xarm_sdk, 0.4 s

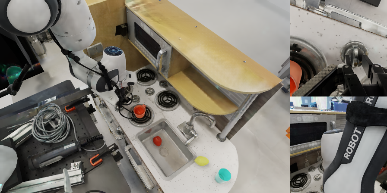R 492 136 97, -6 0 -100, -38 92 2, 26. Camera 329 -398 912, 30 51 -81, 86 -51 0
arm.set_servo_cartesian([491.9, 135.9, 97.3, 178.8, -3.5, -157.3])
arm.set_gripper_position(251)

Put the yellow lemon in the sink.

arm.set_servo_cartesian([490.3, 134.9, 98.6, 178.7, -4.1, -156.8])
arm.set_gripper_position(254)
